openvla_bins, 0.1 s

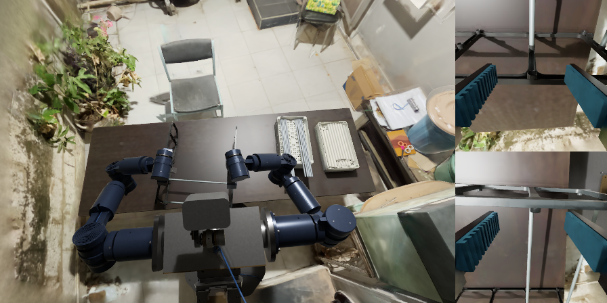R 19 132 1094, -1 39 92, -2 92 -39, 57. L -322 114 1106, -26 34 91, -7 93 -36, 59. Camera 1277, -1 -37 -93

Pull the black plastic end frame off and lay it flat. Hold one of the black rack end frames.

124 130 128 129 130 129 154 128 128 128 128 128 128 160
